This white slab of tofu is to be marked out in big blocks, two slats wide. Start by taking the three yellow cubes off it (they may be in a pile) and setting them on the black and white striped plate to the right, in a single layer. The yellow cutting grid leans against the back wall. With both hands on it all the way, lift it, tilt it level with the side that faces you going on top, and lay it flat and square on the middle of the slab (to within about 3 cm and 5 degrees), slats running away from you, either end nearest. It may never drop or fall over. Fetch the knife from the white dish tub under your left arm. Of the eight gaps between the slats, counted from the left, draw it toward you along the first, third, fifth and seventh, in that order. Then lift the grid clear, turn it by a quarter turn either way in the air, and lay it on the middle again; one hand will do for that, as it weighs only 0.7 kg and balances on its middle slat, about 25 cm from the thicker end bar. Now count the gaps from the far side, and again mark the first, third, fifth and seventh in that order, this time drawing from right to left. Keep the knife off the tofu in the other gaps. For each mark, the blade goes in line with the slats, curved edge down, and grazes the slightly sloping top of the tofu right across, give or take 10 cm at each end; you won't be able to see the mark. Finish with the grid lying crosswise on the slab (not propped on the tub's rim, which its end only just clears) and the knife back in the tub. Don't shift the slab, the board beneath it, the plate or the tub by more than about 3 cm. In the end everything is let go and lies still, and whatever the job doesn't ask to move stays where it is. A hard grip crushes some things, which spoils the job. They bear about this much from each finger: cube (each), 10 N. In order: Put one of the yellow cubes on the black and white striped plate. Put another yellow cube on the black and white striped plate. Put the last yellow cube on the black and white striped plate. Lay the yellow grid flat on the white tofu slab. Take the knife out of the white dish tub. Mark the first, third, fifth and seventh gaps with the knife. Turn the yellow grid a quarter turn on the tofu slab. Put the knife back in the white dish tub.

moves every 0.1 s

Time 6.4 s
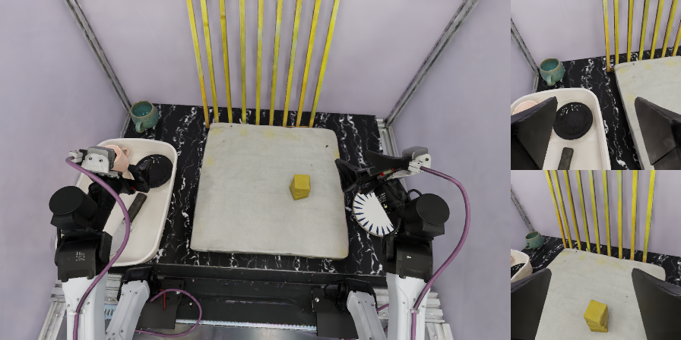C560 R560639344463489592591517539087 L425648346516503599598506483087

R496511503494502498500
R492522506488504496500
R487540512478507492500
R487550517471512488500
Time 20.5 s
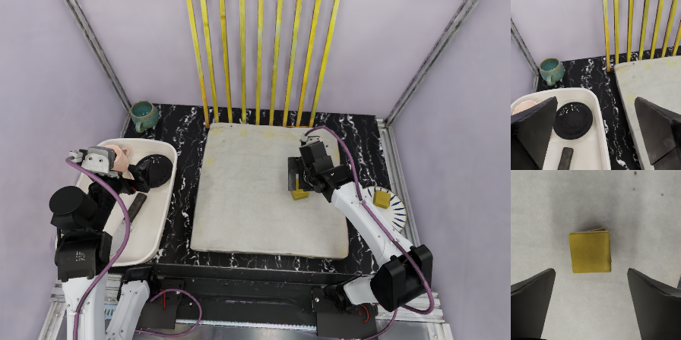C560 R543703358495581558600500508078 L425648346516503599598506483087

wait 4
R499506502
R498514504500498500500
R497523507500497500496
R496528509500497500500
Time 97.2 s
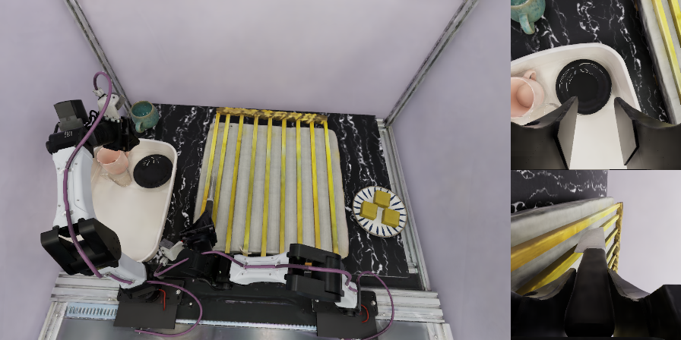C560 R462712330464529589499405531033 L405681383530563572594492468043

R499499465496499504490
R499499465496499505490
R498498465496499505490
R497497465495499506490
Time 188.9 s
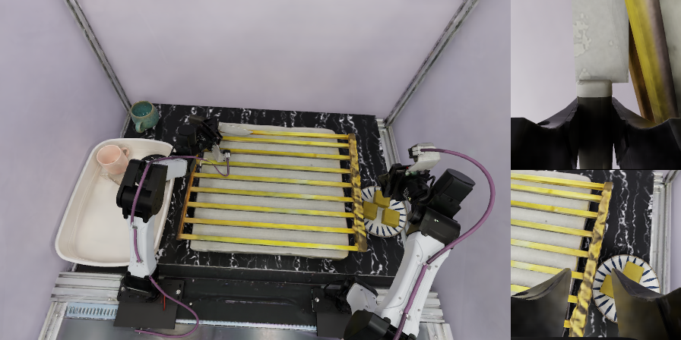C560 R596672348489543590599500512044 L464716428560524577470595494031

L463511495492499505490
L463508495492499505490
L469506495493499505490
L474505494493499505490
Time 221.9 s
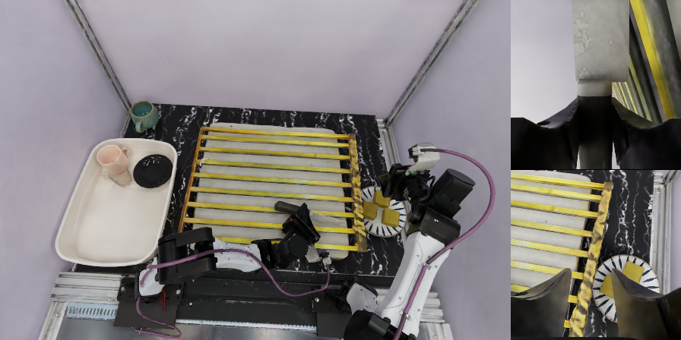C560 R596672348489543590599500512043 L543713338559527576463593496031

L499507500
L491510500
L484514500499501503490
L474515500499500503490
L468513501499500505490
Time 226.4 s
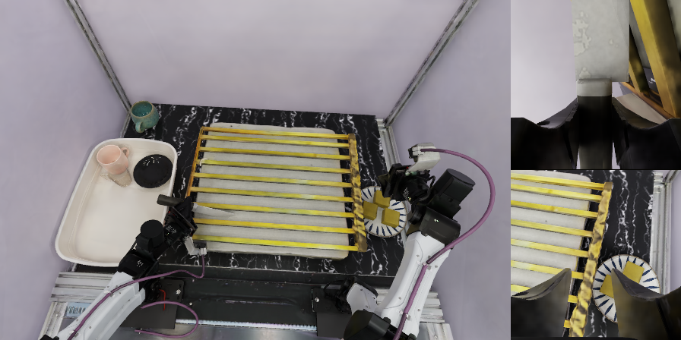C560 R596672348489543590599500512043 L449714343555533577461591489031

L489499498499501505490
L492499498499501505490
L496499499500500505490
L496499500500500504490
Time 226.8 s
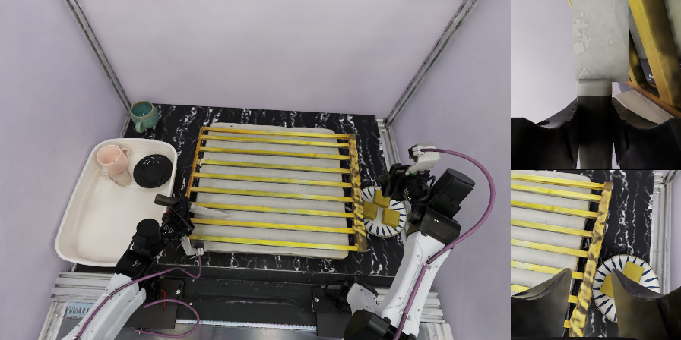C560 R596672348489543590599500512043 L448714343555534577460591488031

L496499500500499504490
L495499500500499504490
L496499500500499503490
L497500500
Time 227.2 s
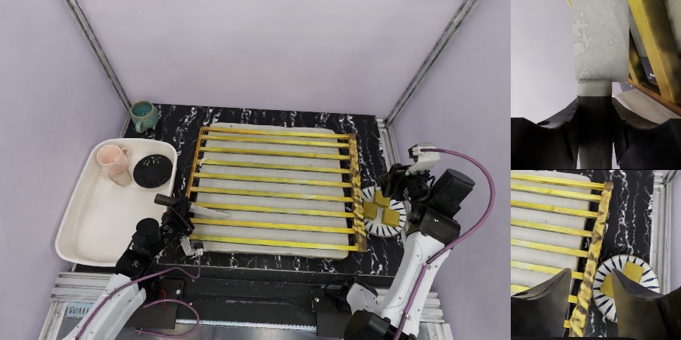C560 R596672348489543590599500512043 L448713343554535576458590489031

L497501500
L497501500
L498501500
L498501501
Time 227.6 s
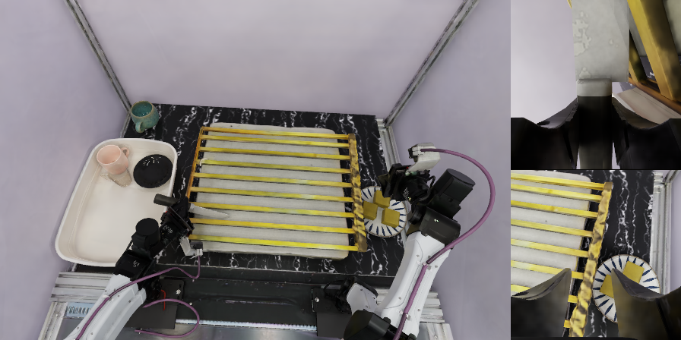C560 R596672348489543590599500512043 L447713343554535576457590489031

L498501501
hold
L499490501
L499480501
L499464501
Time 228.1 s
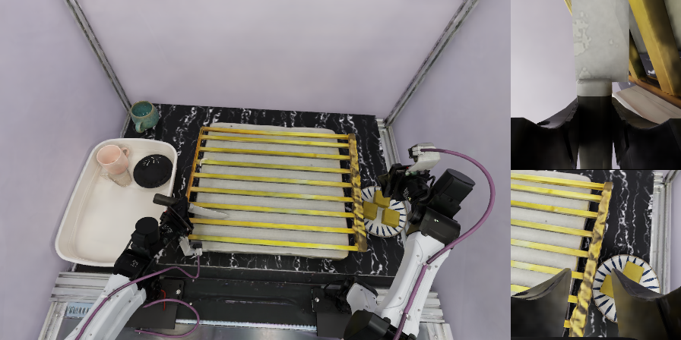C560 R596672348489543590599500512043 L447713342553537576456589487031

L500450501
L502436502505501497490
L505423504508501495490
L500421505505499493490
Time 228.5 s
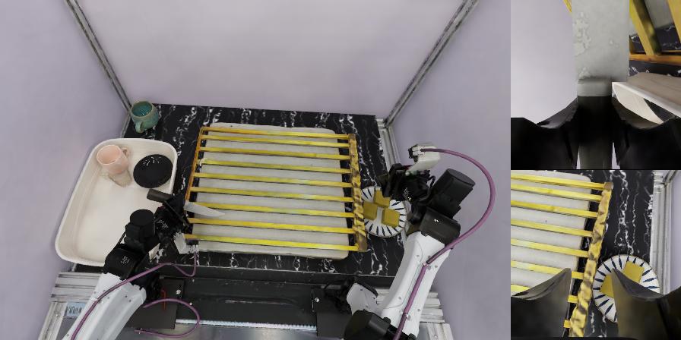C560 R596672348489543590599500512043 L445703342549546574452585480031

L494424505500496491490
L481441504492489488490
L472458503485485485490
L469475500479482482490
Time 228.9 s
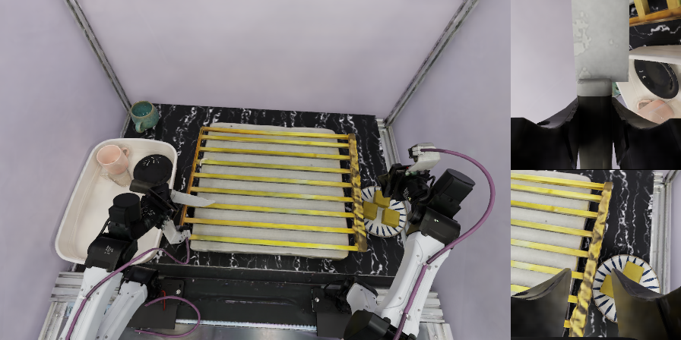C560 R596672348489543590599500512043 L435690343537556574457581460031

L469483498477482479490
L473485497479482476490
L475486496481481474490
L478488496484480472490
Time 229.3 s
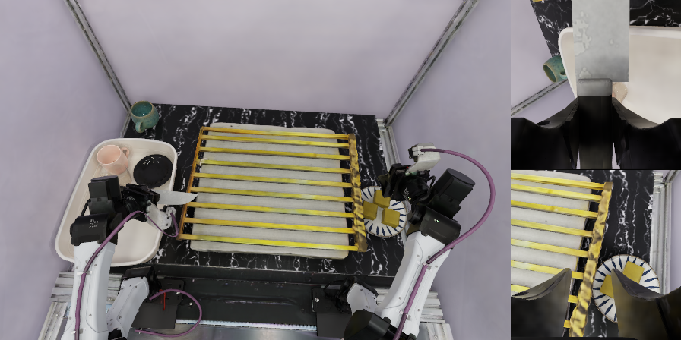C560 R596672348489543590599500512043 L420693341528574561483566427031

L479487496487480472490
L480489497489479471490
L480490498490478470490
L481492499492477469490
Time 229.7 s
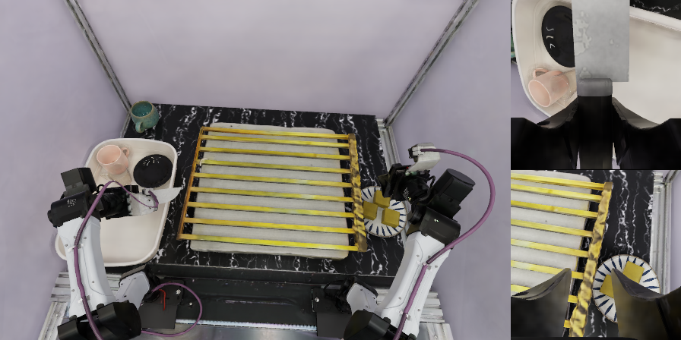C560 R596672348489543590599500512043 L409695337528581551513550414031

L481493501494476469490
L481495501496475469490
L481495503498474469490
L480497504500473469490
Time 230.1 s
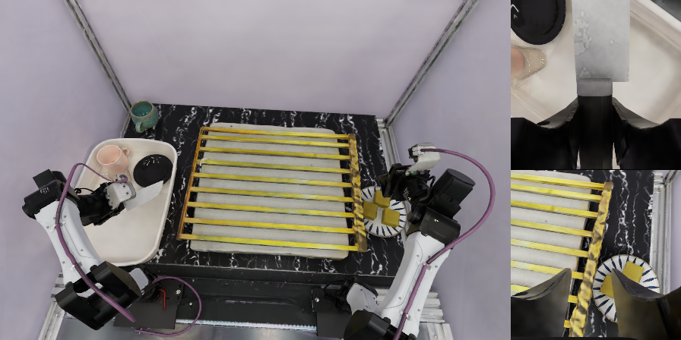C560 R596672348489543590599500512043 L398700332537582545551523417031

L479498505501473470490
L482505508503476474490
L485512511504479478490
L493516515507486485490
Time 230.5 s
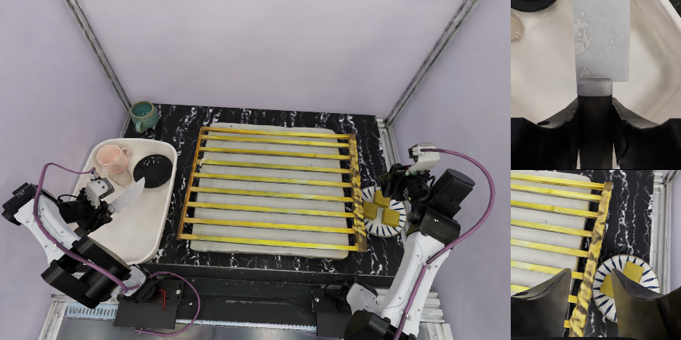C560 R596672348489543590599500512043 L391707329543577546572501431031

L498521517509490490490
L499522520511494495490
L496521523512495498490
L493521524512495500490
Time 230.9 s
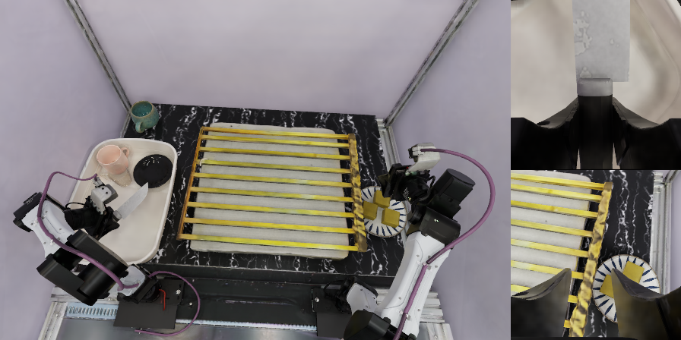C560 R596672348489543590599500512043 L393716327547576546574495433031

L492521524512496500490
L492516524512496501490
L492510524512496501490
L492501524513496501490
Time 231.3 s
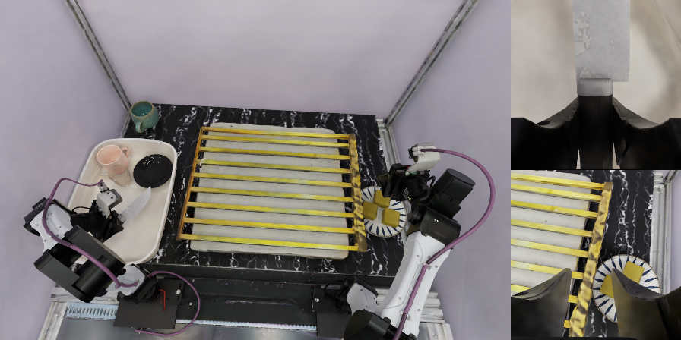C560 R596672348489543590599500512043 L392725328546576546574496433031

L493495523512496500490
L495492522511496499490
L497491521511496499490
L497491520511496499490
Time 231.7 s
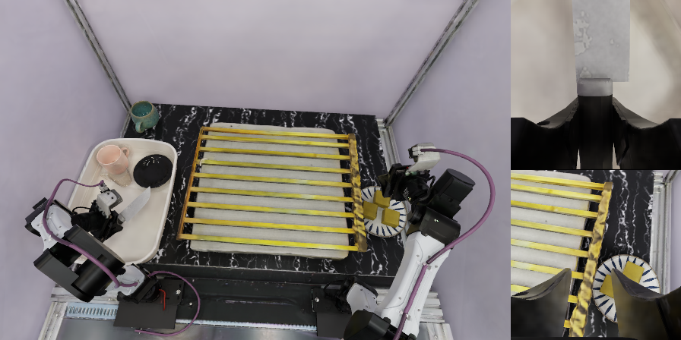C560 R596672348489543590599500512043 L391725329545576547574497433031

L498491520511496498490
L498491518510497498490
L499491515509498499490
L500493511507499499490
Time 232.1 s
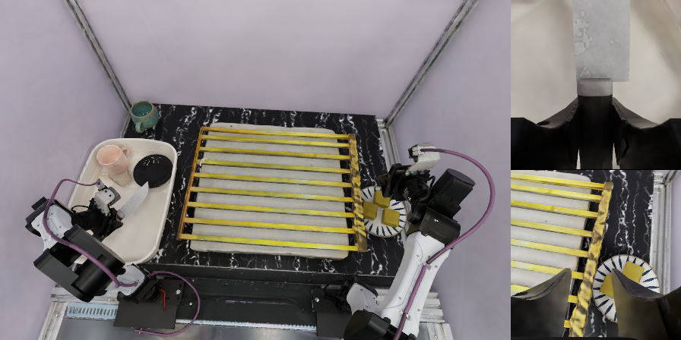C560 R596672348489543590599500512043 L391725331545573552576499435031

L500494507505499499490
L501496503
L501498501
hold
